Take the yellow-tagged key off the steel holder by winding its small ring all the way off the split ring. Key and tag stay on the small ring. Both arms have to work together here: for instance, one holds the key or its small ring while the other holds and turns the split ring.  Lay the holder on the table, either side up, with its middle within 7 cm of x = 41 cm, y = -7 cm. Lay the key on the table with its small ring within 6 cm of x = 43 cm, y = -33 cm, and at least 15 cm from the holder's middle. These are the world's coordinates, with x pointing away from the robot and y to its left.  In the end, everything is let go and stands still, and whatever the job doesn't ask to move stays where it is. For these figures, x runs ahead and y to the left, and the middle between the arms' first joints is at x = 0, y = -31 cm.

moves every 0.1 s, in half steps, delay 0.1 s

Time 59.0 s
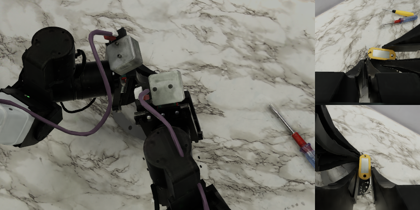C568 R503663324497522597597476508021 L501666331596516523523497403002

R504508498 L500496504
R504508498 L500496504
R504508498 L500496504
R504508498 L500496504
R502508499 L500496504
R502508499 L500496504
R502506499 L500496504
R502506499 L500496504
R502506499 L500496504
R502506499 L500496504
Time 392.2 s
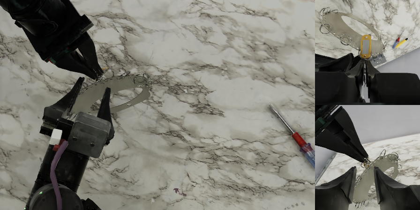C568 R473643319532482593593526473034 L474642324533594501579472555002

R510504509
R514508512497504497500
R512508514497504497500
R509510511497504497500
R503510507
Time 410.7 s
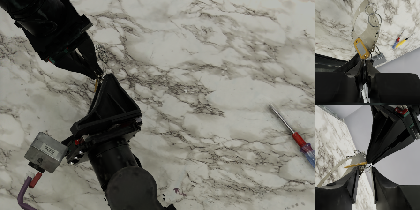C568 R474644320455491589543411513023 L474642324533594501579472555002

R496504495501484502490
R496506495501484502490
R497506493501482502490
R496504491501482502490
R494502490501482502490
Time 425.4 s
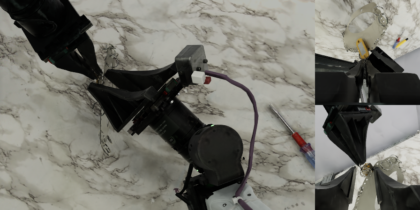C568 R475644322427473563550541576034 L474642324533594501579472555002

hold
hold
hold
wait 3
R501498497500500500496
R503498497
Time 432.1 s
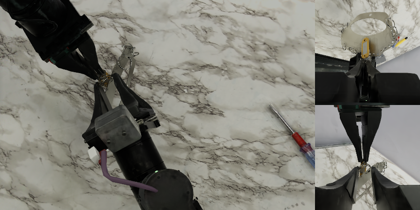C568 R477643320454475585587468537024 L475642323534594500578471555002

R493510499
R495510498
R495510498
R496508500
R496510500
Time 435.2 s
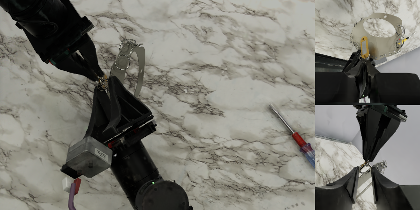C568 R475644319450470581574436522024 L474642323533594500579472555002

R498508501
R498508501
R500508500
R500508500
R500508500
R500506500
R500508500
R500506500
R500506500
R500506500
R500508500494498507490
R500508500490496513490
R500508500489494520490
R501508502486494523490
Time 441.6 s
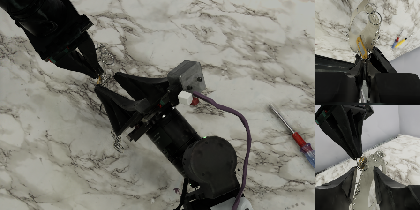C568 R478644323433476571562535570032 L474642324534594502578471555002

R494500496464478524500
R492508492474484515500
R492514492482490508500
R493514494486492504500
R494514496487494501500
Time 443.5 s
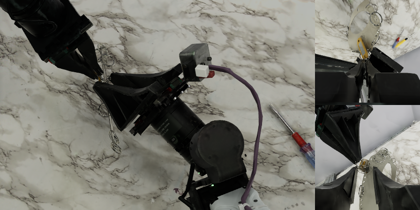C568 R477645322430480568553550569029 L474642324534594501578471555002

R501494497
R502494499
R502496499
R502496499
R501496497502500499495
R501496497502500499495
hold
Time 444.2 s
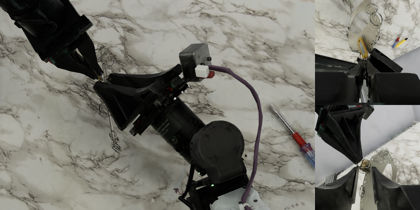C568 R477644322429480568552549569025 L474642324534594501578471555002

hold
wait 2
R502498499500500500491
R502498499500500500491
R500498500500500500492
hold
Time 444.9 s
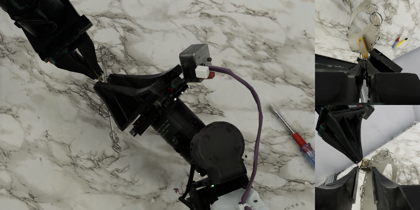C568 R477644322429480568552549570024 L474642324534594501578471555002

hold
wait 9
R499498498505502491490
R499498498511506480490
R499498498517508473490
R497500497519508468490
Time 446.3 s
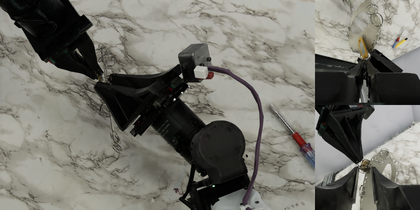C568 R477644322429482568556544570024 L474642324534594501578471555002

R495502498521510467490
R492506497520510466490
R492506497522510465490
R492506497522510465490
R495506498522510465490
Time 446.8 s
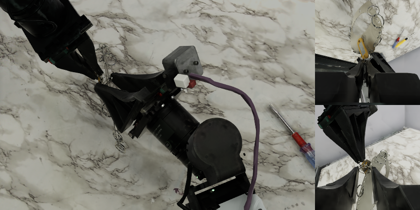C568 R477643321429488569566522572024 L474642324534594501578471555002

R495506498521510463490
R495506498521510463490
R495506498523510462490
R495506498524508464490
R492506497524508464490
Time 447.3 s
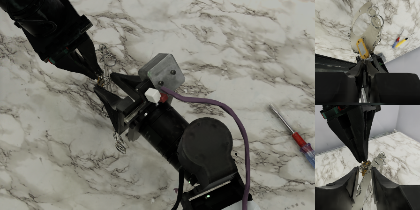C568 R476643321430493572572498570024 L474642324534594501578471555002

R492506497522508465490
R492506497521510463490
R491508495521508463490
R491508495521508463490
R497508497515506474490
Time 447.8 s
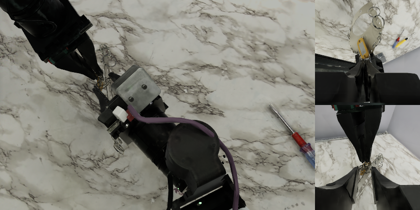C568 R475644320433498574572475565024 L474642324533594501578472555002

R497506499510506483490
R497506499505504491490
R497506499502502495490
R497506499
R497506499
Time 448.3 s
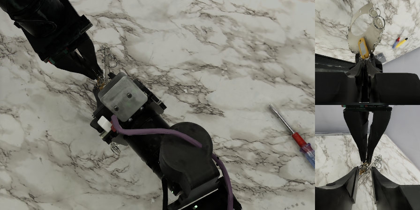C568 R475644320433499575571470563024 L474642324533594501578472555002

R497506499
R497506499
R497506499
R497506499
R497504499
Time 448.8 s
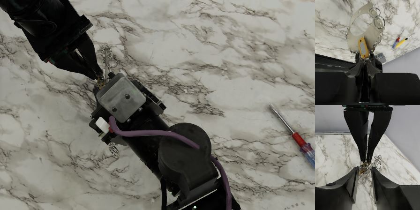C568 R475644320434499575572469562024 L474642324533594501578471555002

R497504499
R497504499
R497504499
R497506497506502493490
R497504497512504486490
R497504497516504480490
R500500500519506479490
R503496503523508477490
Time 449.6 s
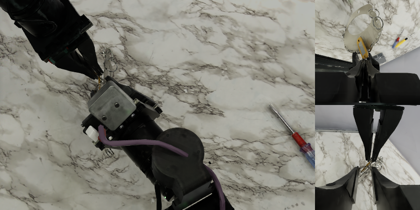C568 R474645319435500576570461560024 L474642324534594501578471555002

R501496502523508477490
R502492504525508477490
R505490507525510477490
R508490510527510476490
R508490508527510476490
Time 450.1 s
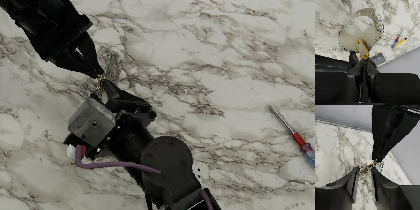C568 R473646318437502577563443553024 L474642324534594502578471555002

R506488508522508484490
R506488510516508491490
R506486510512506497490
R506488510509504501490
R506488508508504503490
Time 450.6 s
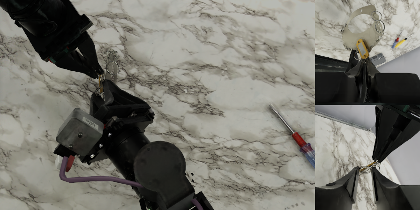C568 R473646318439503579560436549024 L474642324534594502578471555002

R504488509508502503490
R503490507508502503490
R503490507506502504490
R503492507505502502490 L498502496
R503494507 L498504496
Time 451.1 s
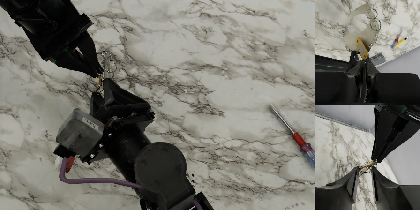C568 R473645318439501579560436548024 L474641324534594502578470555002

R502494506 L498504496
R504494505 L498504496
R502496504 L498504496
R502496504 L498504496
R501496502 L498504496
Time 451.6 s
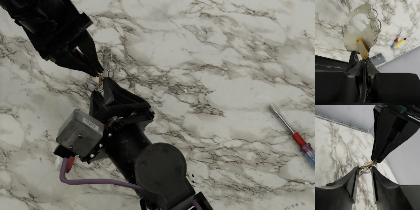C568 R473645319439500579561436547024 L474641325534594503578470555002

R501496502 L499504498
R501496502 L498504496
L498504496
L498504496
L498502496
L498500496
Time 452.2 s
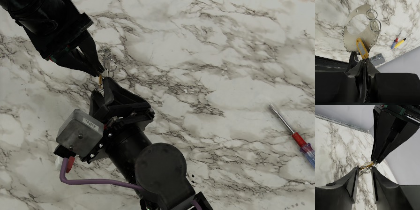C568 R473645319439500579561435546024 L475642325534594503578470555002

L498500496
L498500496
L498500496
L497496497
L495492498
L491486499
L489478500499500498499
L483468501502500495499
L481462501505498491499
L476452504510496487499
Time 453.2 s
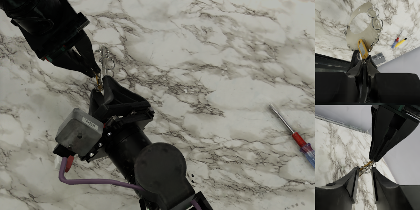C568 R473644319440498580561435545024 L472641324533594500578473557002

R498508496 L474438506516496482499
R498510496 L468430500519496479499
R498510496 L462434498519494477499
R498510496 L453442496518490480499
R498510496 L445446497516488480499
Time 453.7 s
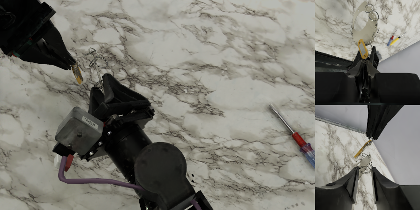C568 R474644319440498580561435545024 L462631322539591510570463561002

R498510496 L436460514515484483499
R498510496 L432470530515482485499
R498508496 L452484531512488488499
R498508496 L453490537511486491499
R499508498 L448488541514484492499
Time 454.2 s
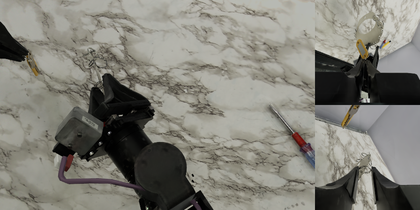C568 R474644319440498580561435545024 L449628324540590517560460569002

R501508497 L458484539516488491499
R501506497 L445482545518484492499
R499504498 L442480548518484492499
R499504498 L457482542518488492499
R499504498 L446482548519486494499
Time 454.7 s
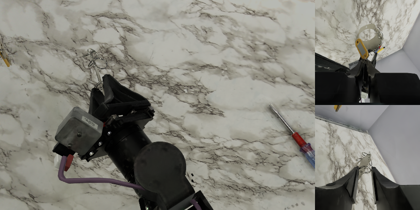C568 R473644319440499580561435545024 L436628328539589523549459577002

L442482552519484494499
L453482548519488494499
L446484553519486494499
L451484553520488496499
L451484555520488496499
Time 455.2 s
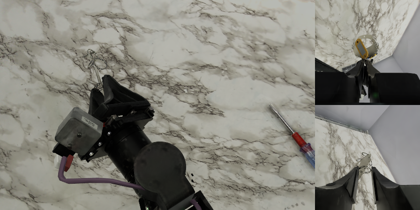C568 R473645319439499579561435546024 L426628331536589529539457582002

L463486552520492496499
L468486552518494497499
L474484552518496497499
L473484550518496497499
L474484548518496497499
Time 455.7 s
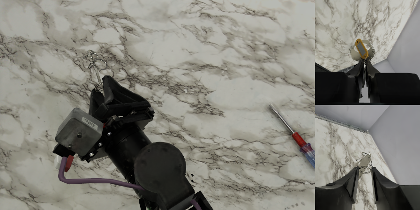C568 R473645319439499579561435546024 L419628334534588533532456584002

L475484545519496499499
L480482545519498499499
L480482545519498499499
L478482546519496499499
L480484545519498499499
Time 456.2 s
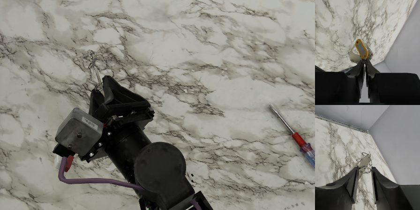C568 R473645319439499579561435546024 L415628336533588535529456585002

L485484543516500498499
L491484541516500498499
L495484539516502498499
L496484536516502498499
L496484536516502498499
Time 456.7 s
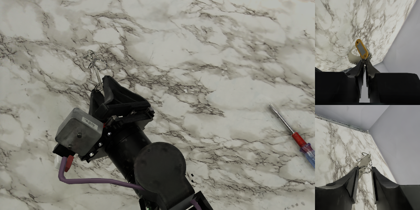C568 R473645319439499579561435546024 L414628337533587536528455585002

L496486532514502498499
L497490523511500500499
L498494512507500501499
L500496504
hold
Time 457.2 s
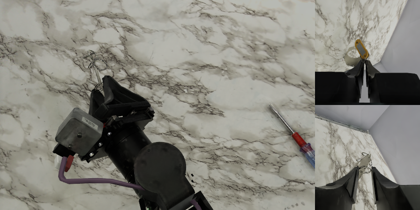C568 R473645319439499579561435546024 L414626341534585542528449581002

hold
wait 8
R502498506498502501490
R504498509496502500490
R506500524493502499490
R509500537490502498490
